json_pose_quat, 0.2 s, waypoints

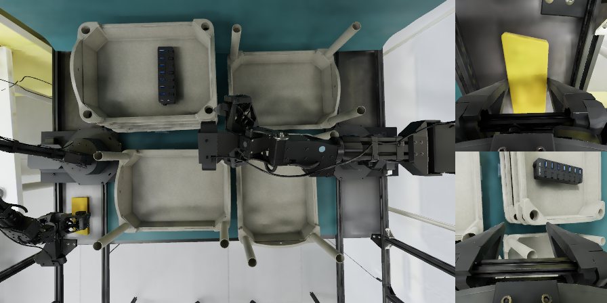R 69 13 311, 34 53 -78, 92 -2 39, 58. L -212 524 8, 0 0 -100, -1 100 0, 59. Camera -14 5 857, 3 -3 -100, -2 -100 3
{"right": {"position": [0.069, 0.013, 0.311], "rotation": [0.055, -0.633, -0.699, -0.328], "gripper": 0.058}, "left": {"position": [-0.212, 0.524, 0.008], "rotation": [0.001, 0.004, -1.000, 0.001], "gripper": 0.059}}

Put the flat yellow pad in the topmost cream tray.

{"right": {"rotation": [0.054, -0.634, -0.699, -0.328]}, "left": {"position": [-0.212, 0.523, 0.008], "rotation": [0.001, 0.002, -1.000, 0.001], "gripper": 0.019}}
